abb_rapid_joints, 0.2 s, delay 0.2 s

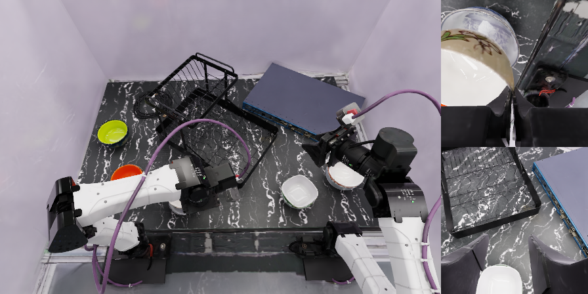R joints 1 35 48 -31 -33 -9, 225 -212 288, 79 56 -27, 58 -82 0, 46. L joints -69 80 66 -75 -7 6, 95 133 137, 13 4 -99, -96 -26 -13, 3. Camera -126 25 850, 51 2 -86, 0 -100 -2
T_ROB_R: MoveAbsJ [0.6,35.4,47.9,-31.3,-33.3,-9.1], vmax, fine, tool0;
T_ROB_R: g_MoveTo 46.0;
T_ROB_L: MoveAbsJ [-68.7,79.8,65.5,-74.9,-7.4,6.4], vmax, fine, tool0;
T_ROB_L: g_MoveTo 2.6;

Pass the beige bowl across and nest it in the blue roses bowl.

T_ROB_R: g_MoveTo 44.9;
T_ROB_L: MoveAbsJ [-68.1,79.3,63.3,-73.8,-7.5,6.8], vmax, fine, tool0;
T_ROB_L: g_MoveTo 0.0;
